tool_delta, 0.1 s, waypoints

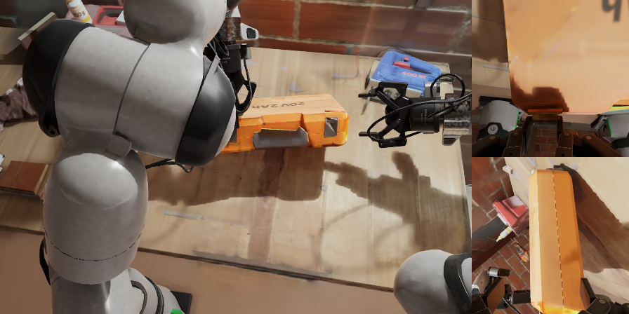R 234 740 563, -90 32 29, 4 74 -67, 89. L -69 697 523, 3 75 -66, 100 0 4, 32. Camera 915, -7 85 53, 100 8 0

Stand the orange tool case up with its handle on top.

R500501500500500500501 L493502485499500498468
